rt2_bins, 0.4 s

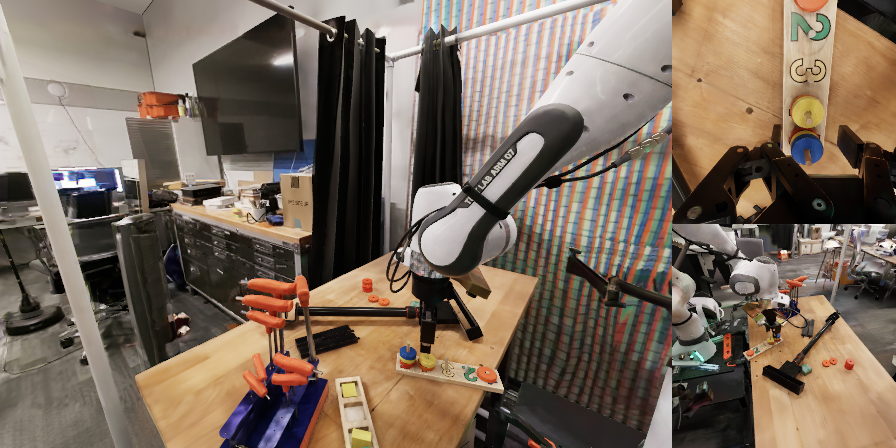R 370 -47 76, 0 -1 -100, -46 89 -1, 51. Camera 140 457 474, 68 -69 -24, -71 -70 -2

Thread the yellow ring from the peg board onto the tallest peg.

0 128 127 128 128 128 128 93
